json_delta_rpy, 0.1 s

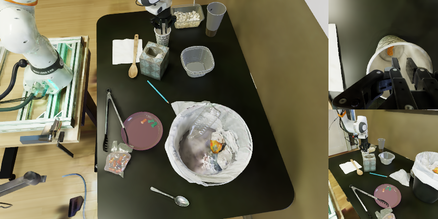R 516 259 98, 2 0 -100, 100 3 2, 18. Camera 464 -661 994, 2 45 -89, 100 -6 0

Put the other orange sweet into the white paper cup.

{"arm": {"position": {"x": -4.0, "y": -16.4, "z": 17.8}, "rotation": {"roll": 0.1, "pitch": 0.1, "yaw": -2.2}}}
